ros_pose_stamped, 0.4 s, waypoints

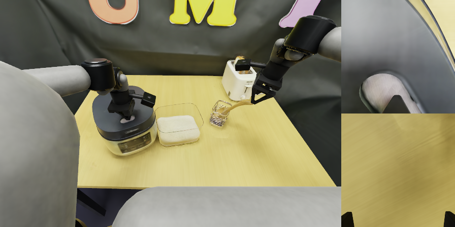R 479 -237 280, 7 10 -99, 87 -49 2, 57. L 441 220 210, 0 0 -100, -100 4 0, 0. Base. Camera 64 60 623, 69 0 -72, 0 -100 0
right_pose: {position: {x: 0.4793, y: -0.2373, z: 0.2801}, orientation: {x: -0.863, y: -0.502, z: -0.056, w: 0.024}}
right_gripper: {position: 0.0568}
left_pose: {position: {x: 0.4407, y: 0.2201, z: 0.2099}, orientation: {x: -0.693, y: 0.721, z: 0.000, w: 0.000}}
left_gripper: {position: 0.0000}
base: {forward: 0.0000, left: 0.0000, turn_left: 0.000}

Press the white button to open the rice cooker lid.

right_pose: {position: {x: 0.4793, y: -0.2373, z: 0.2802}, orientation: {x: -0.863, y: -0.502, z: -0.056, w: 0.023}}
right_gripper: {position: 0.0578}
left_pose: {position: {x: 0.4366, y: 0.2191, z: 0.2209}, orientation: {x: -0.691, y: 0.723, z: -0.001, w: 0.003}}
base: {forward: -0.0001, left: 0.0000, turn_left: 0.000}
